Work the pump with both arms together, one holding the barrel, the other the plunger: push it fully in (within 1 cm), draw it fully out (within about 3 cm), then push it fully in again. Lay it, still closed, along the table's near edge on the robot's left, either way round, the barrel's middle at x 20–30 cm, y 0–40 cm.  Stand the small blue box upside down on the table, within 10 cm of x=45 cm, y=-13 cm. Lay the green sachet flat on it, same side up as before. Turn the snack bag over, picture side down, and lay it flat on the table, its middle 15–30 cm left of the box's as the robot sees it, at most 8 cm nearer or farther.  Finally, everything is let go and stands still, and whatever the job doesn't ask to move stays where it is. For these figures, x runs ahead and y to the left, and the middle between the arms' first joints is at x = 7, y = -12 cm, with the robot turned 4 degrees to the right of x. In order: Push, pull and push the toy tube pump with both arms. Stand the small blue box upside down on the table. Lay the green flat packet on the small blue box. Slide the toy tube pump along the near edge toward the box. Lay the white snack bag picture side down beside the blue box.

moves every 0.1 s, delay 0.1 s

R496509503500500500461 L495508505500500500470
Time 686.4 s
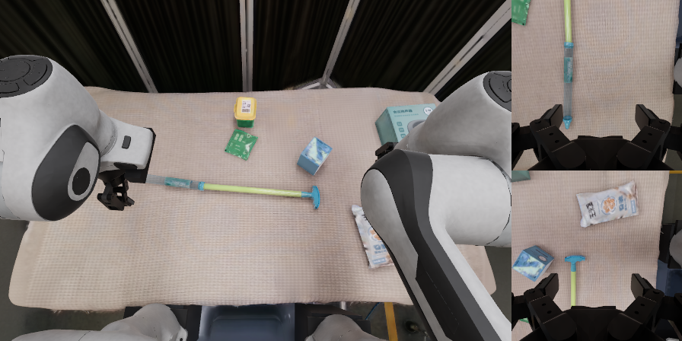C568 R565638295501600500498500400085e560555178 L438641301498600500494499400085e435554184

R491517507500500500461 L489516510499500500470
R483534513500501500465 L478532519498501500473
R475549517500501500474 L468547526497502500482
R468564521499502500483 L460561533496503500492
R464572522499502501492 L455570536495504500500
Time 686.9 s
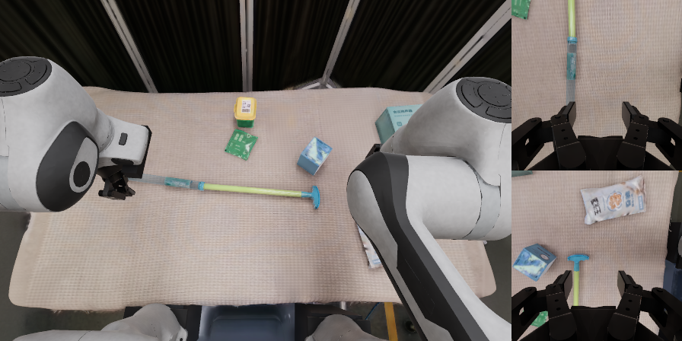C568 R562645299501600501498501400050e560553183 L434647306498600499494499400055e435552191

R463576524499503501500 L454573538494504500500
R463577525499504501500 L453573539493505501500
R463576525499504501500 L453571542493505501500
R462576526499504501500 L453570545493505501500
R464572525499503501500 L454568544494505501500
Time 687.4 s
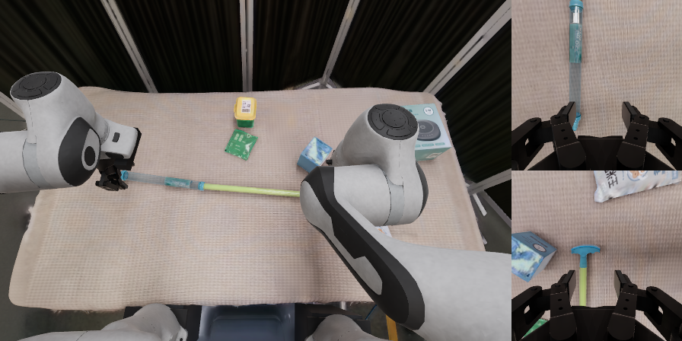C568 R550670308501600501496501400046e559547205 L418671317499600494492494401055e433547220

R465568525498503501500 L456567543495505501500
R471556523498503501500 L463557537496504500500
R476546522 L471548531497503499500
R485530516 L481531522
R491517511 L489518515
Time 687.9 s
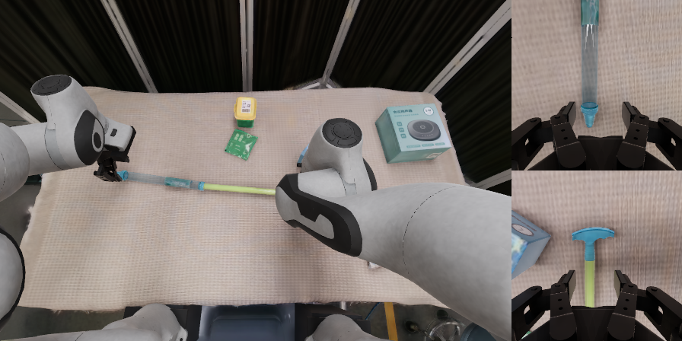C568 R539692315500600499494499400046e556549231 L404692329498599488488488401055e430552248

R495508507 L495508509
R497503505 L497504506
R497501503 L498503504
R498502501 L498503502
R498502500 L498504501
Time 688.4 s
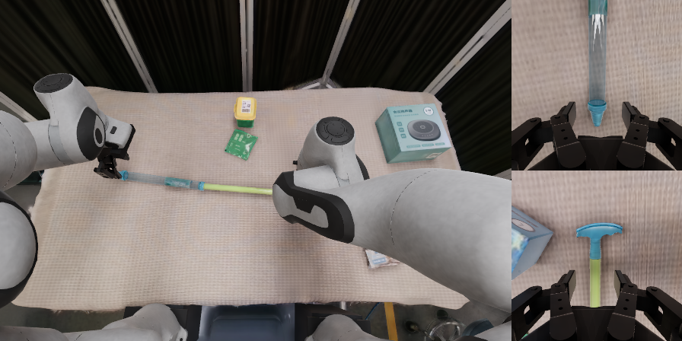C568 R538694316500600500493500400046e556550236 L403693331499599488487488402055e429554253

R499503500 L499503501
R500502500 L500502501
L500501501
hold
hold
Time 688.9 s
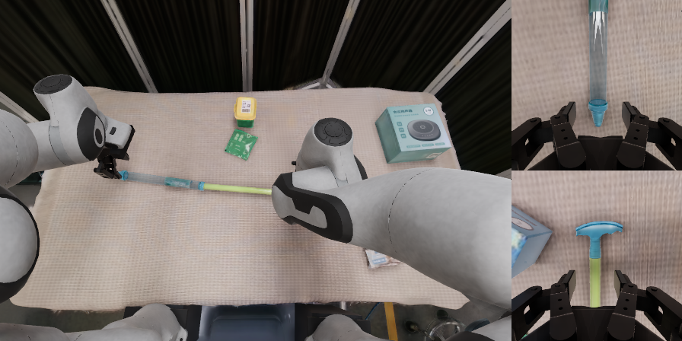C568 R537695316500600500493500400046e556550237 L403694331499599488487488402055e429555254

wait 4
R502513500 L501513498
R504527500 L502526496
R504535499 L502534495
R505540498 L502538493
R505538498 L503537493
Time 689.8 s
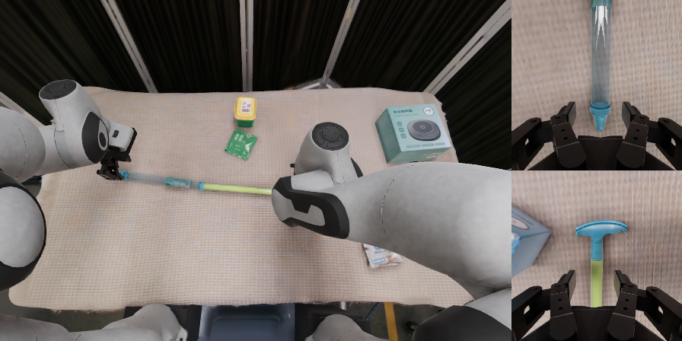C568 R537700317500600500493500400046e556552241 L403699332499599489487489402055e429556257

R504535500 L503533493
R503523501 L503522495
R502513503 L503512496
R502505503 L503504497
R502501503 L503500498
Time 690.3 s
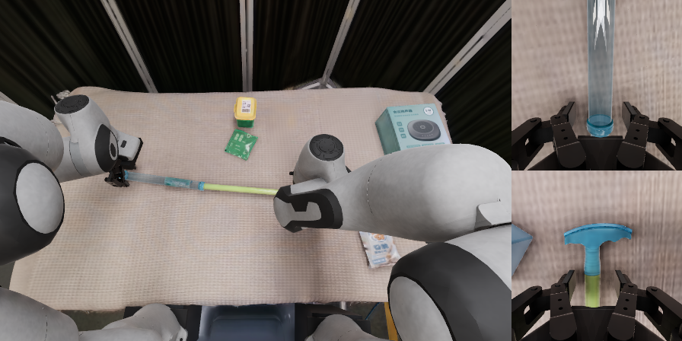C568 R538710316500600499493499400046e556556251 L403709330498599488487488402055e428560264

R502499503 L503499498
R502500502 L502499498
R502500501 L502499497
L501499497
L501499497
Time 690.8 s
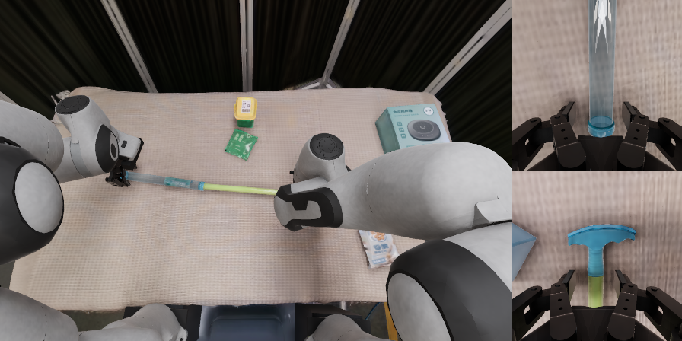C568 R538710316500600500493500400046e556556251 L403710330499599488487488402055e428561264

L501498498
L501498499
L501498499
hold
hold
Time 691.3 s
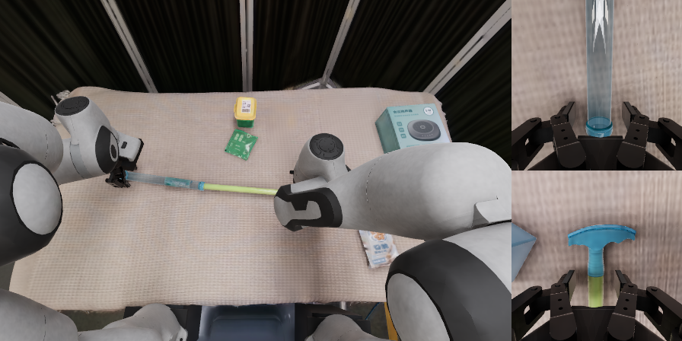C568 R538710316500600500493500400046e556556251 L403709330499599488487488402055e428560264

hold
hold
hold
R500500499500500500460 L499500500500500500460
R500500499500500500460 L500500501500500500460
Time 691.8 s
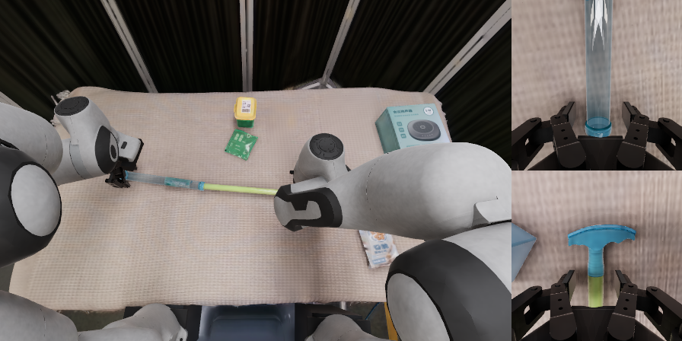C568 R538710316500600500493500400044e556556251 L403709329499599488487488402054e428560263

R500500499500500500460 L499500501500500500460
R500500499500500500467 L499500501500500500460
R500500499500500500476 L499500501500500500467
R500500499500500500482 L500500500500500500474
R500500499500500500482 L500500500500500500474
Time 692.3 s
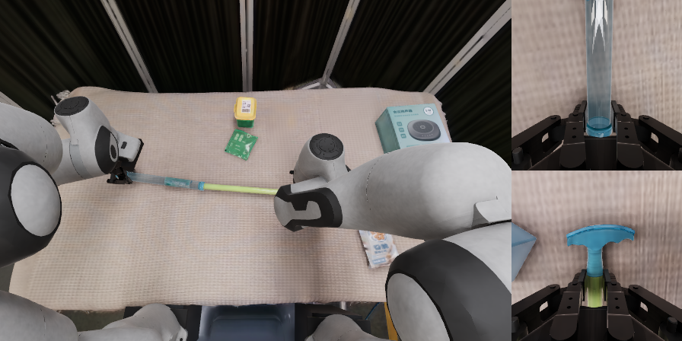C568 R538710316500600500493500400018e556556251 L403709330499599488487488402026e428560263

R500500499500500500482 L500500500500500500474
L500500500
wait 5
R500496499 L500496500
R500491499 L500492500
R500480499 L500481500
R500470499 L500470500
R497457498 L502458498
R495448496 L505450494
R487442494 L511445489
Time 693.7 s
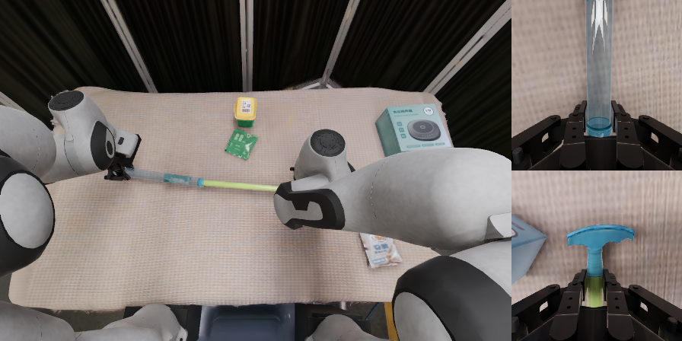C568 R538705318501600501493501400018e556554247 L403703331499600490487490401026e428557259

R480440493 L518444484497499501490
R471444493499498501490 L525448478497498502490
R465447493499497501490 L530453473497498502490
R459457493499497501484 L533464470497497502490
R456466492498497500484 L535472469497497502490
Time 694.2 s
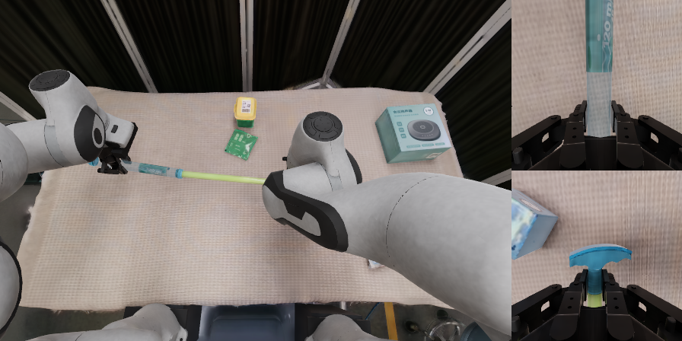C568 R530688317501600502493502400015e555549232 L410685329501600490486491401025e431551244

R453478492498496500484 L535483469497496503490
R451486492498496500490 L536490469497496503490
R451491492497496501490 L536495471497496503490
R452494493497496501490 L535496472497496503490
R455495495497496501490 L531497475498496503490
